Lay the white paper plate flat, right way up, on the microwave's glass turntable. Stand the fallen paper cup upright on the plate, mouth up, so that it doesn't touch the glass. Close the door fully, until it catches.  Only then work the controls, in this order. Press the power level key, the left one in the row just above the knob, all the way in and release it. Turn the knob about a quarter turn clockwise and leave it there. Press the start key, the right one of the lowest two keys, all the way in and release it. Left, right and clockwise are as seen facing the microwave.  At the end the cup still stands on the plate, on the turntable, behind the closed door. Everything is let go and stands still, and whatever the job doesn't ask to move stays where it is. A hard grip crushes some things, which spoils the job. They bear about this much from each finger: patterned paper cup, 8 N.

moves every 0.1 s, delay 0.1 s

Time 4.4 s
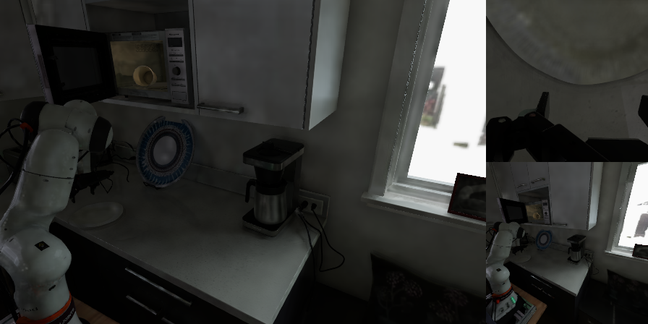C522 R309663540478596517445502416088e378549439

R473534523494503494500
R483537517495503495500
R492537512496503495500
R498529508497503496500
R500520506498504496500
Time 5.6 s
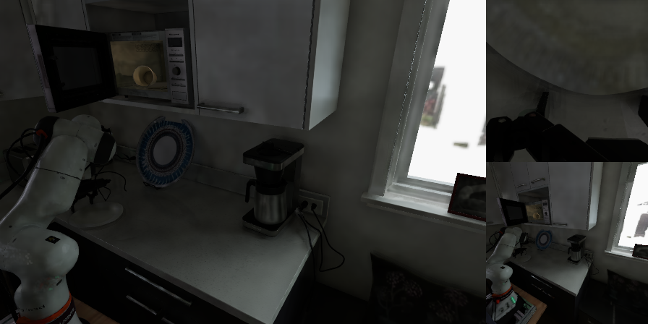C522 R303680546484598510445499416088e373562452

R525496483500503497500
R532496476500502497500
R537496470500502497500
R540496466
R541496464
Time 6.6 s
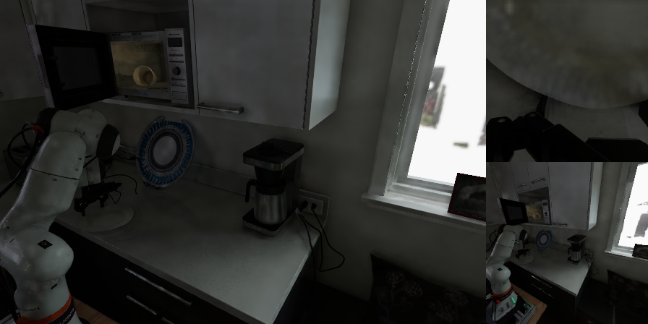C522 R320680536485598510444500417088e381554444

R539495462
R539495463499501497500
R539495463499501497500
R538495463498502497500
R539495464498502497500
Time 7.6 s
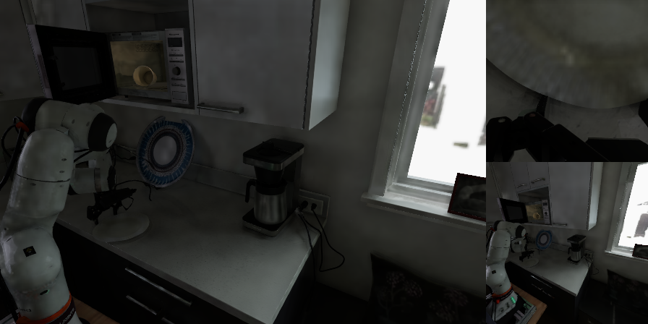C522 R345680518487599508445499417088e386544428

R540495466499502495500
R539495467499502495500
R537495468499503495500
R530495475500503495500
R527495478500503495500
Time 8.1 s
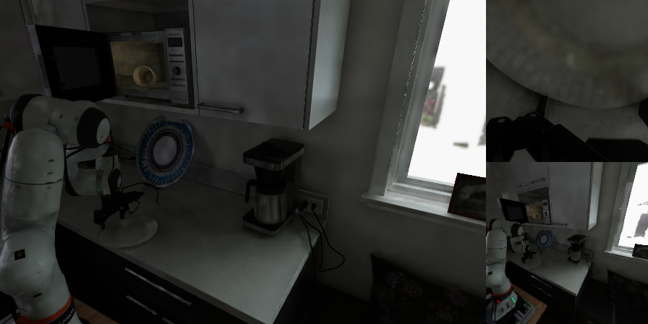C522 R356680510488599506445498417088e386540421

R524495480500502495500
R522495481500502495500
R519496484500502496500
R518496485501502496500
R517496486501502496500
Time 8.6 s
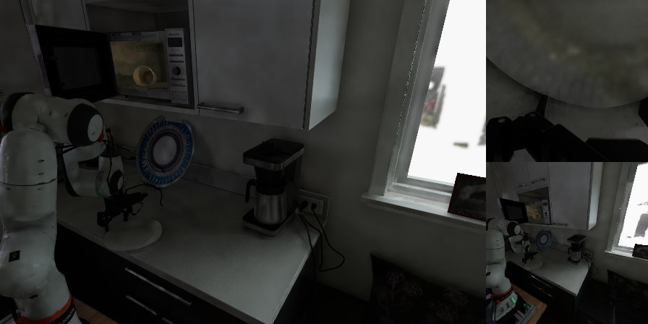C522 R362680506489599505445498417088e384537417

R518496486501503496500
R518497486500503495500
R517497487500503495500
R517497487500502495500
R514496488500502496500
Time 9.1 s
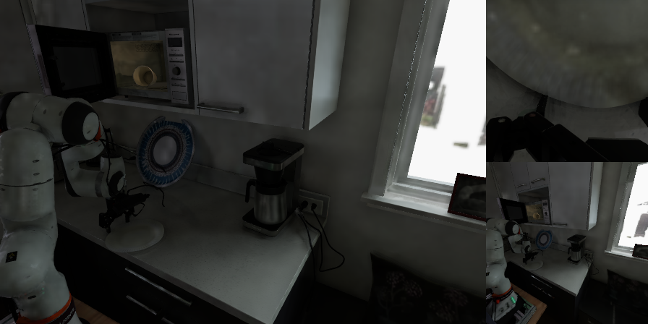C522 R364680504489599505445498417088e382537415

R513496490500502496500
R511496491500503496500
R510497491500503496500
R510497491500503496500
R510497491500503496500
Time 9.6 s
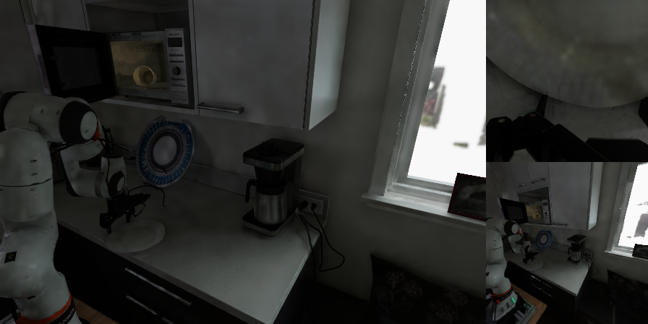C522 R365679503489599505445498417088e381536415

R510496493501502495500
R509496496501501496500
R507496499501501496500
R504497501
R501498502
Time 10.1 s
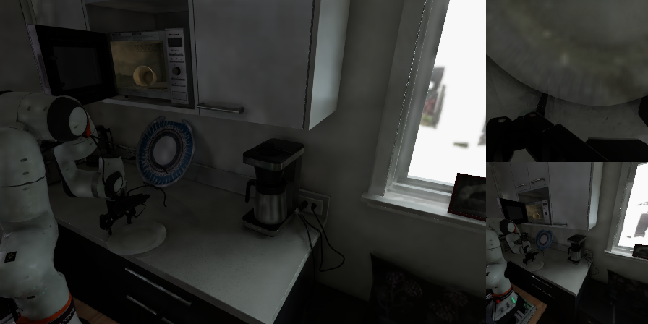C522 R368679500494600505443500418088e377535413

R498500503
R496501502
R496501502
R496501502
R496501502
R496501502
R496501502
R496501502
R496501502
R497501502
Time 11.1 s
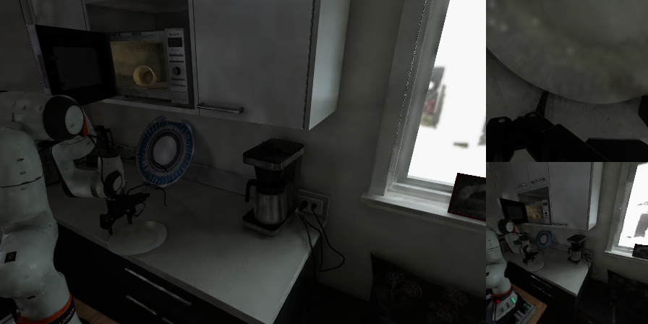C522 R368678500495600505443501418088e375534412

R498501502
R499501502
R500501502
R500501502
R501500502
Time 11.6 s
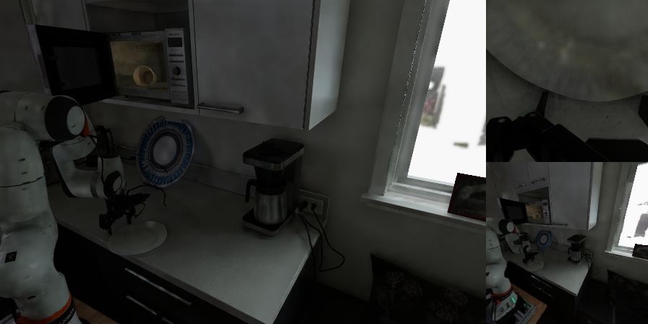C522 R368679500494600505443501418088e376534412

hold
hold
hold
hold
hold
hold
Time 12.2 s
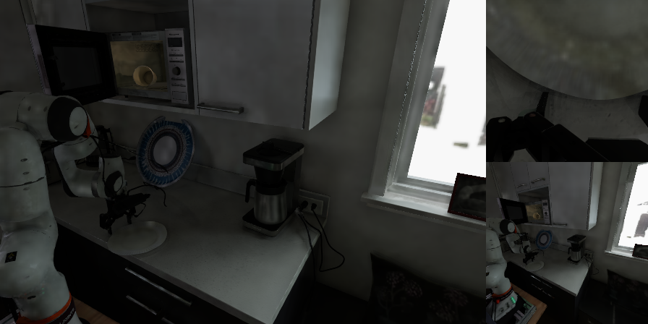C522 R367679501493600505442500418088e377535413

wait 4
R503500498
R505500496
R510500493
R514500490
R521500486
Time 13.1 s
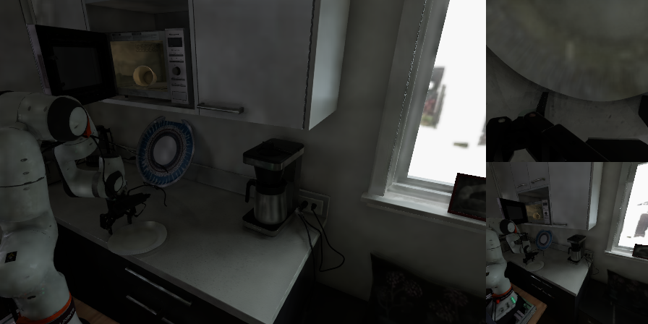C522 R368679501493600505443500418088e377535413

R526501481
R531500476499499497500
R535500473499499496500
R538499470499499494500
R539498469499499494500
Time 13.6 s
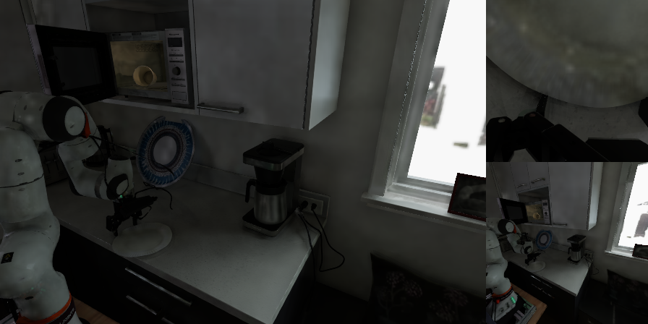C522 R375680497490599505443498418088e376534411

R540498468499499494500
R542498467499499494500
R542498467498500494500
R542498467498500495500
R540497467498500495500
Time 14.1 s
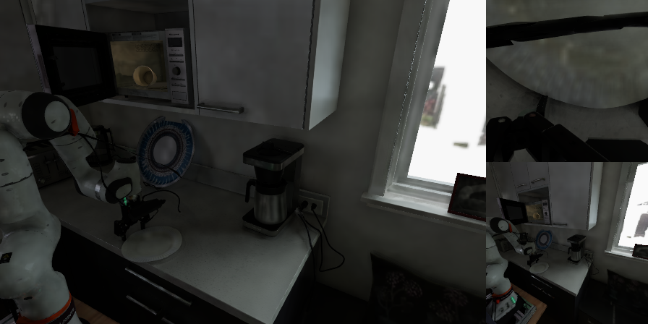C522 R386680491493600504444499417088e371533408

R540497467499500496500
R539497467499500497500
R538497466499500497500
R538497466499500497500
R537497465
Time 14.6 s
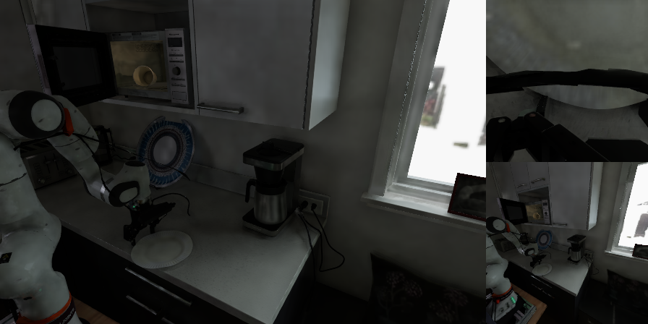C522 R399680483495600503443500418088e369532406

R537497465
R536497465
R535497465
R534497465
R534498464
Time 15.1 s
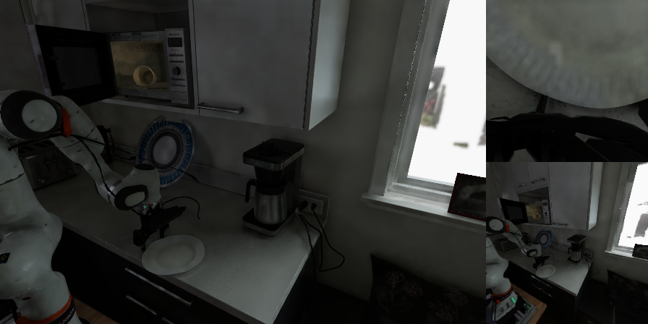C522 R412680475495600503443500418088e370532405

R500500500500500500500
R500500500
R492500505
R494500504
R496500502
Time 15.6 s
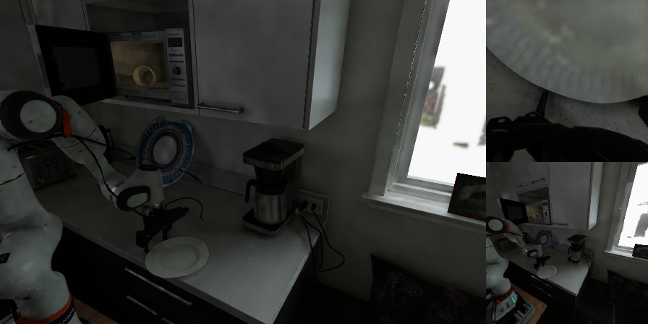C522 R414680474496600504443500418088e370532405

R498500501
hold
R499498500
R501496499500502500500
R507496497500504501500
R513496494501506501500
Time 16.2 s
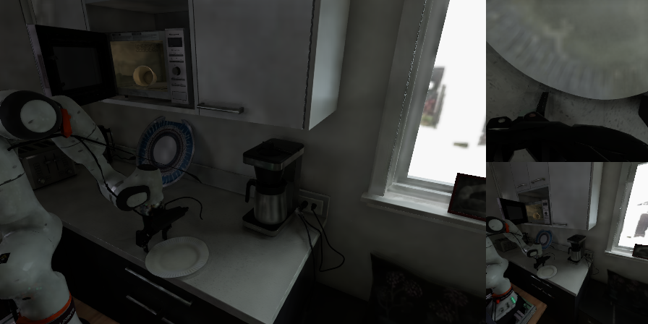C522 R413680474496600504443500418088e370532405

R519496491501507502500
R523497488501508502500
R524497487501508503500
R523498487501507503500
R521498486502505503500
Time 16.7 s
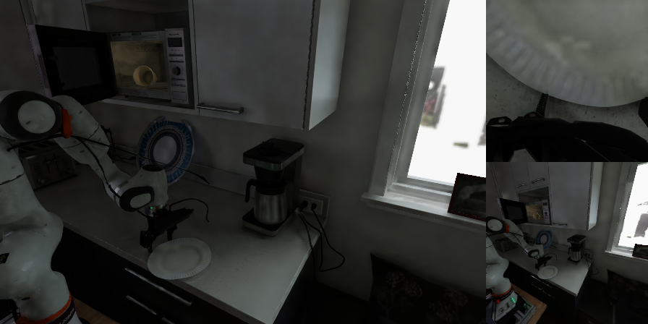C522 R420679472496600504437501423088e371532404

R520499486502503503500
R519500485502502503500
R519500484502501503500
R518500484501500503500
R518500483501499503500
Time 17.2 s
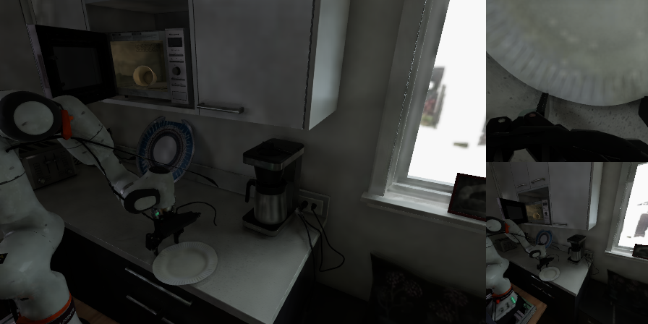C522 R427679467495600505433501426088e373532404

R518500484502499502500
R519500484
R517501485
R515501486
R512501488
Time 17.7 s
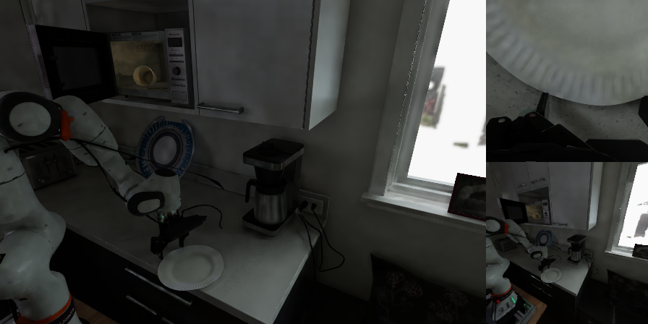C522 R433678462495600505433501426088e374532403

R510501490
R507502493
R505502495501498502500
R502497497501498502500
R500492499501498502500
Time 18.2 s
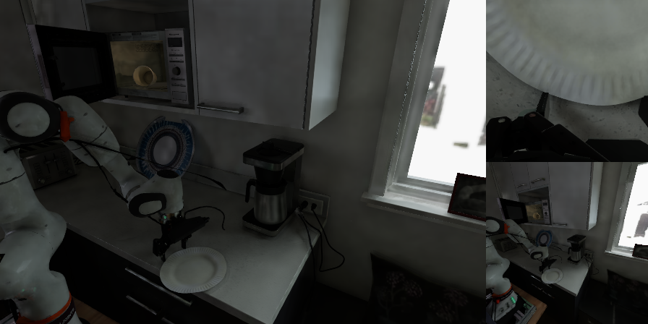C522 R435678460495600505433501426088e374532402

R499480500502500503500
R498467501503501504500
R501456498506503506500
R503448495508505506500
R503453494509505505500
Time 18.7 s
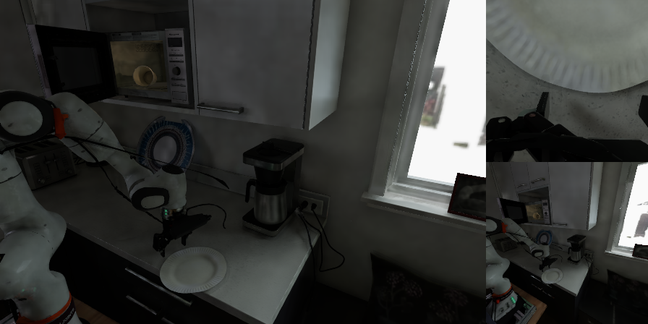C522 R435673461489599507430498428088e371532401

R501461495508504504500
R498475497506502502500
R496485500505500501500
R495491502505499500500
R494492502505499501500
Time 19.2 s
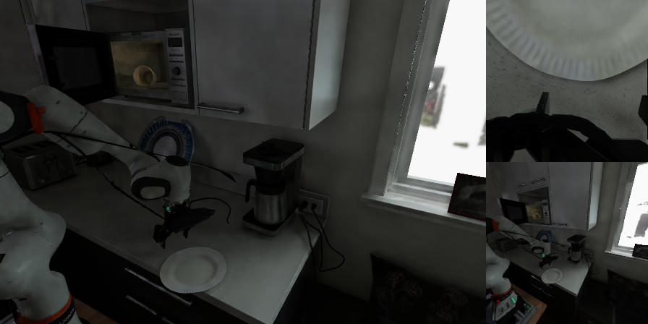C522 R437663459486598512427498432088e363531399

R495493501504499500500
R496493500504499500500
R496493499503499500500
R497495498
R497497497
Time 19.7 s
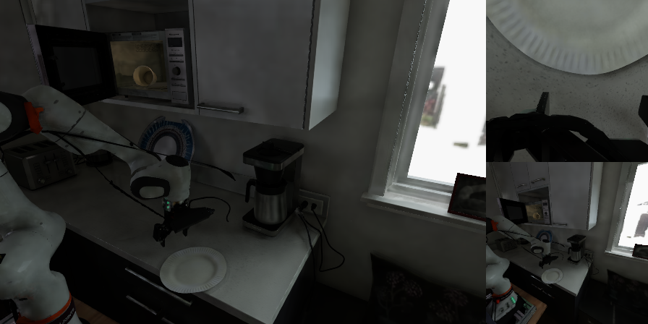C522 R436662460485598515427499432088e362531398

R497500497
R498502498
R499502499
hold
hold
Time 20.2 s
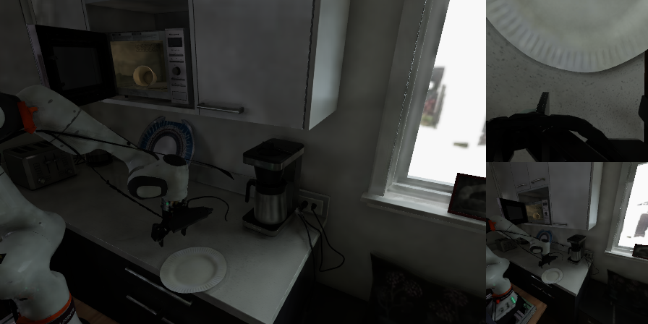C522 R435661459485598515427500431088e360531398

R502501501
R502501501
R502501501
R502501501
R502501501
R502501501
R502501501
R502501501
R502501501
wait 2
R501500501e501500500
R502498502501503500500e500500500
R502494504501507501500e497500499
R503489507502512501500e494500497
R504482510503518502500e490501495
R505475513504522502500e485501493
R504468516505526503500e479502491
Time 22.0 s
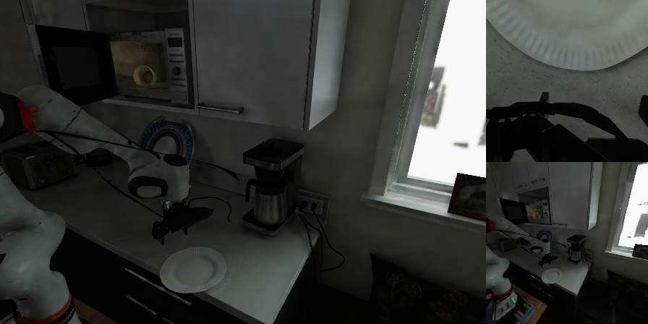C522 R437659460486597519420500440088e359531397

R502461518506529504500e473503488
R499455520507531505500e468503486
R497450521508533507500e465504484
R495445522509535509500e463506482
R493441523511537511500e463507481
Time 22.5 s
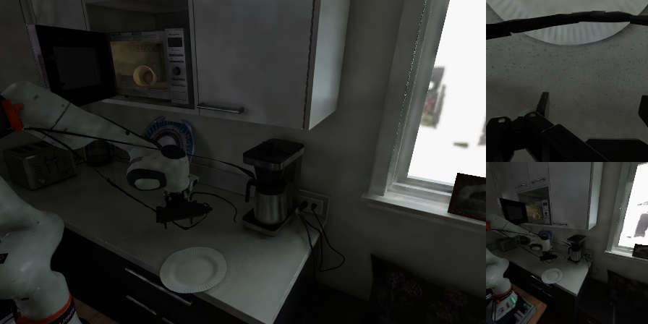C522 R441648467491594532404499473088e354532395

R492437524512537513500e463508479
R490434524514537515500e463509477
R488431524515537517500e464510476
R485428524517536520500e465511475
R482425523518534522500e465512474
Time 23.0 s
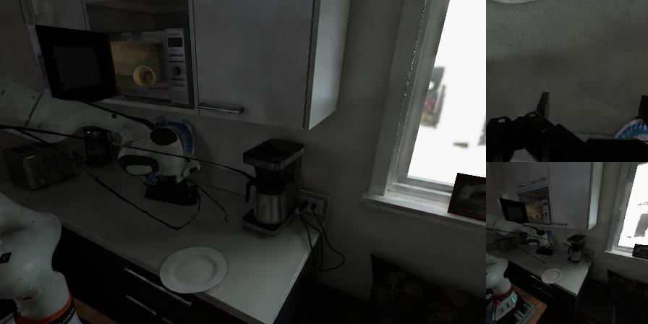C522 R441627476496586551403484519088e344534389

R480422522518532524500e466514473
R477421520519530525500e468515473
R475419518519528527500e469516472
R472420516520525528500e471516471
R470420512519522529500e473517471
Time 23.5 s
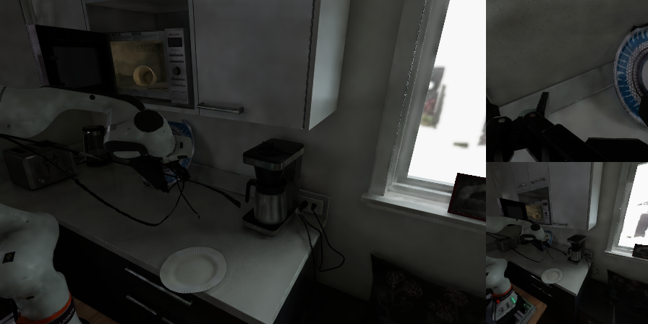C522 R438603484498572569424454546088e336537382

R469421509519519529500e475517472
R468423506518516529500e477518472
R467426504518514528500e478518473
R467430501517511527500e480517474
R467435499515508526500e482517476
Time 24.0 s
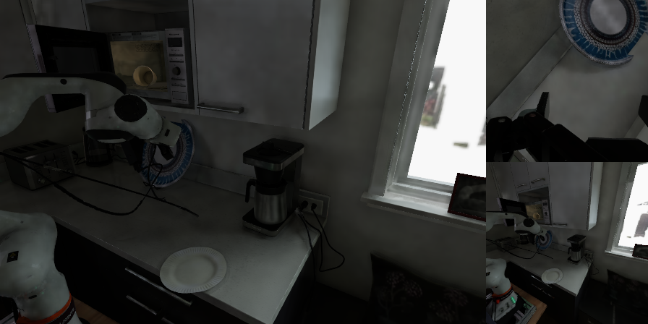C522 R429573488496550587462419545088e328542373

R468441496514506525500e485516478
R470447495512504523500e487515480
R472454495510503520500e489513481
R474461495509501517500e491512484
R477468496507500513500e492510486
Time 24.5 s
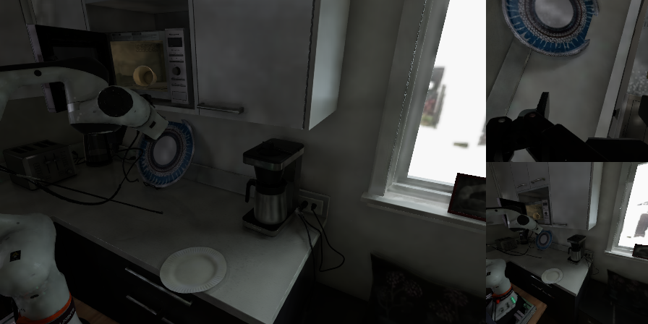C522 R423556488494534594487407533088e324546367

R481477496505499510500e494508489
R485485497503499507500e495506492
R487490498501499505500
R488493499501499503500
R488493499501499503500
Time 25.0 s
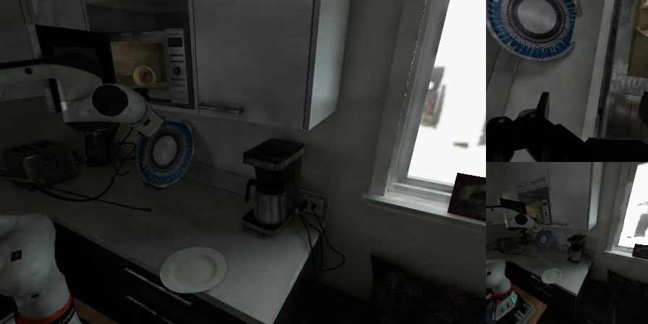C522 R420549487492528596497404528088e322548365

R488493499501499503500
R490494499
R493496498
R496498499
hold
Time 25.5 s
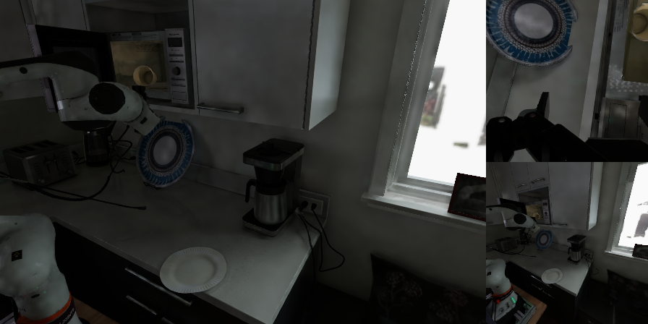C522 R417547487490527596499404527088e322549364

R501502499
R502503500
R502503500
R501503500
R501503500
R501503500
R501502500
hold
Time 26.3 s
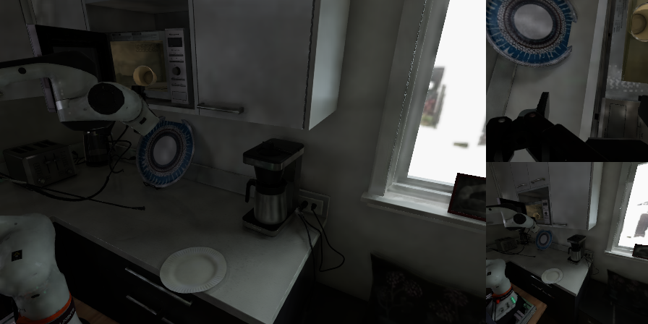C522 R416547487490527596499404527088e321549363

hold
hold
R498496506500499499460
R496493511500499499460
R491483526500499499460
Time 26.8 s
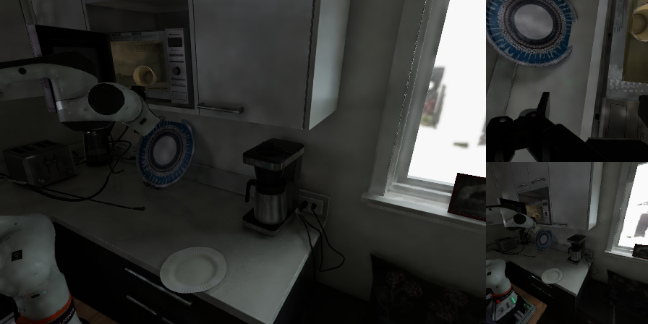C522 R416547487490527596500404527079e321549364

R487473539500500499461
R484463555499501499476
R483457567498501500486
R484454574
R485452577
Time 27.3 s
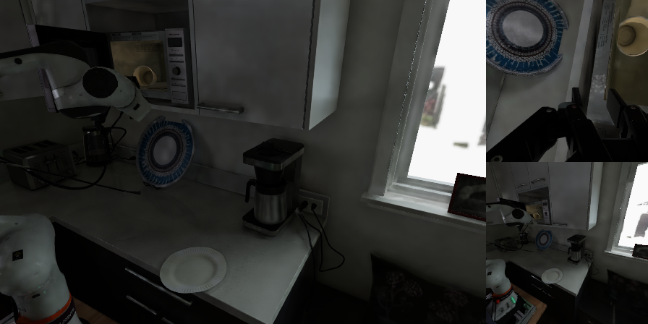C522 R408538499489527596497404527032e323547366

R487452577
R488451577
R489451576
R490451576
R493455571
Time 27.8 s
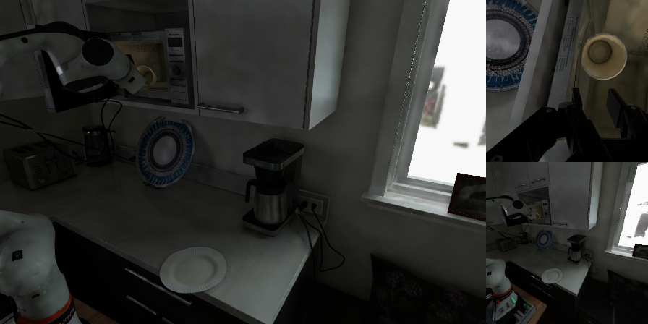C522 R397522523488527596498404527032e330540376

R496458566499502499500
R501466553
R504472542
R508481527
R511487517
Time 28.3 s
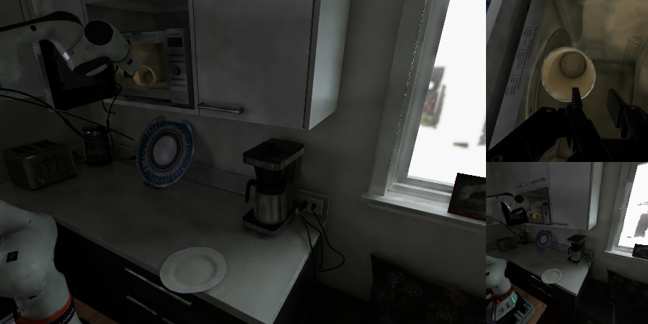C522 R391511541488527596498404527032e338536387

R512492511
R511494509
R511496508
R510496508
R509496508
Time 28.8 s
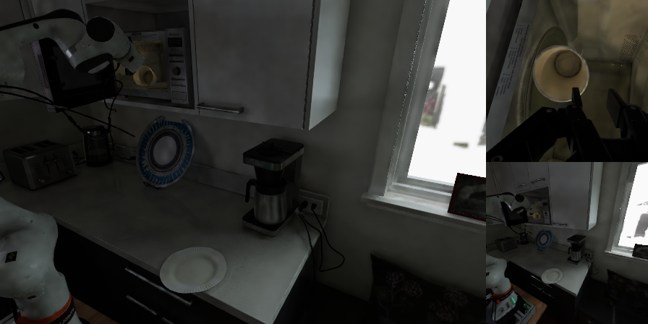C522 R392509543489527596498404527032e340535389

R506497506
R504498504
hold
hold
R498501499
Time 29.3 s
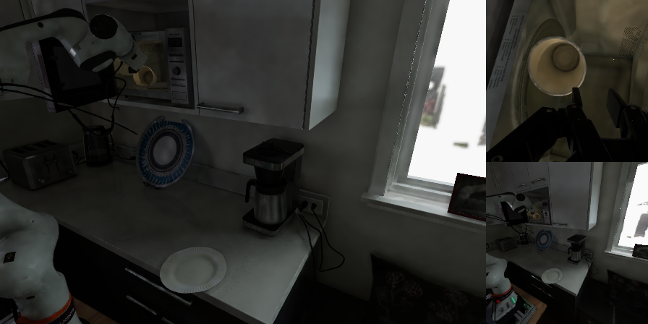C522 R394508545490528596498404528032e342534392

R498501498
R498501498
R499501498
R499501498
R499501498
R499501498
R499501498
R499501498
R499501498
R499501498
R499501498
R499501498
R499501498
R499502498
R500502498
R500502498
R500502499
R500502499
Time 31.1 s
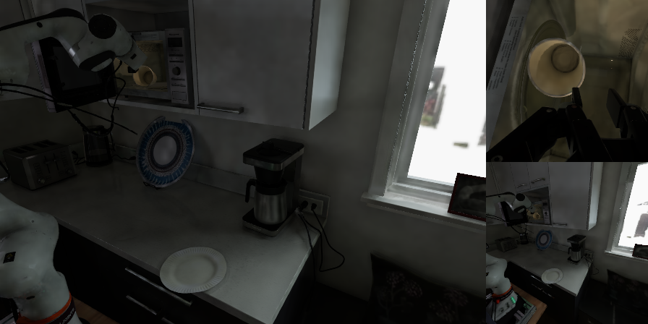C522 R394508545490528596498404528032e342534391

hold
hold
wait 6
R499501506
R498503512
R496507526502500501500
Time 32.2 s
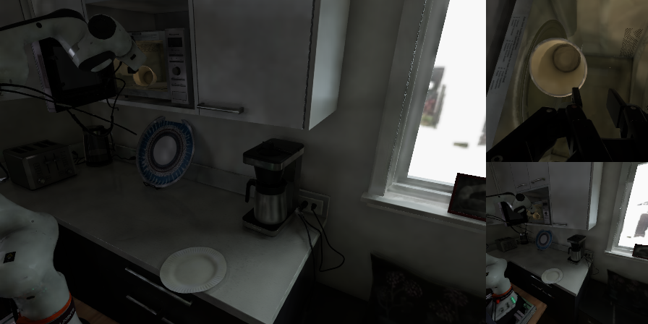C522 R394508545490528596498404528032e342534391

R494511539503500501500
R494513548503499501500
R497512551503498502500
R502506547503498502500
R505498542503497501500
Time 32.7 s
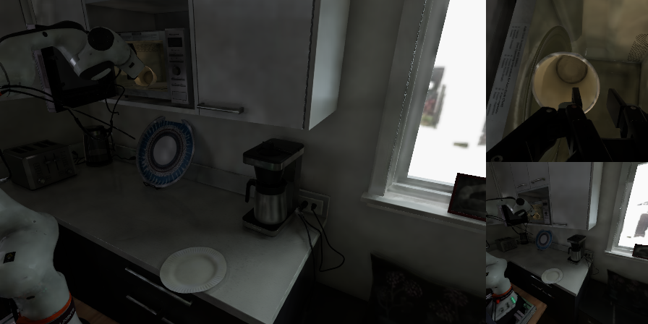C522 R389515555492526596499404526032e344534395

R507493538503497501500
R506490536503497501500
R507488528503497502500
R506487525503497502500
R507487522503498502500
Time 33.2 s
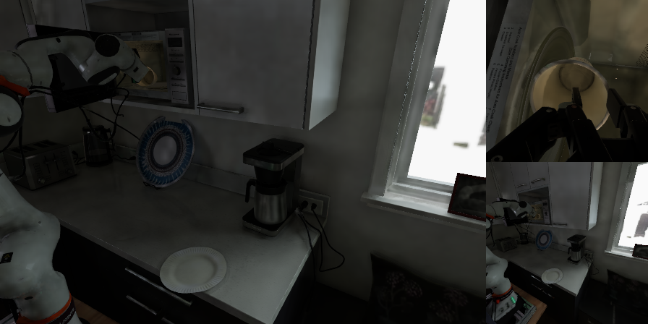C522 R389518565492526596498403526032e352533401

R507486519503498502500
R506486515503498503500
R507485511503498503500
R508485508503498502478
R508485507502498502478
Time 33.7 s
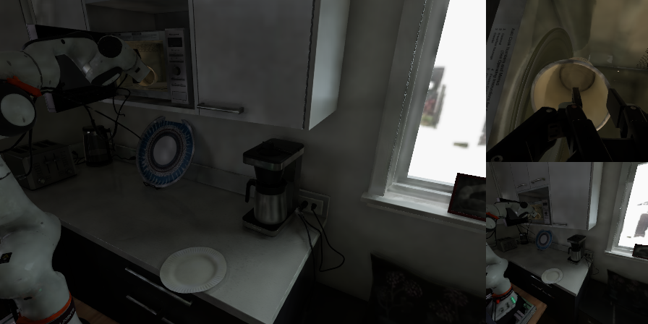C522 R388519569492526596498403526031e356532403

R508486507502498502478
R507488507502498502494
R505492505502498502500
R502496503
R499499501
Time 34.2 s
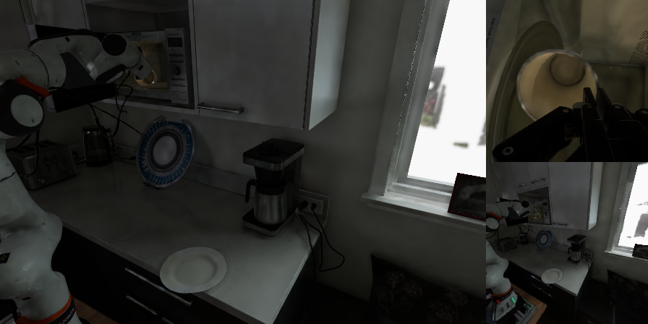C522 R391515570491523597500403523009e359532405

R496501500
R496502499
R496502499
R499502498
R500499497502500498500
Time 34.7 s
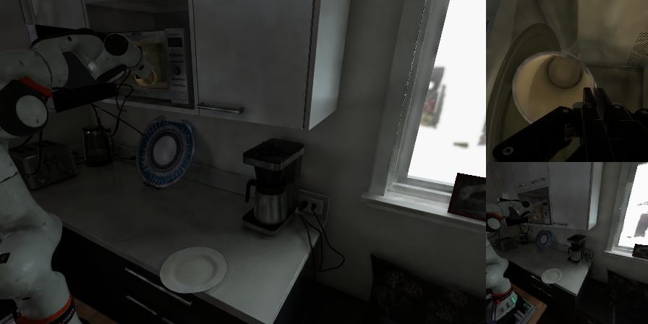C522 R390515571489523597500403523009e361532405

R501497497504500499500
R501493496508501500500
R501489495511501501500
R501489494512501501500
R501492494511502502500
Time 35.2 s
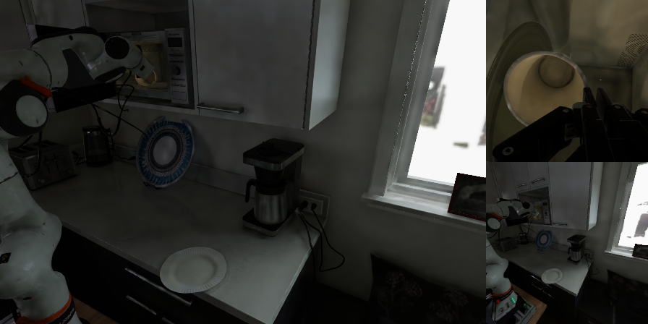C522 R390512571488516598498401516009e361532405

R501497495507502502500
R501501495504502502500
R501504496502502502500
R502504496501502502500
R502505496
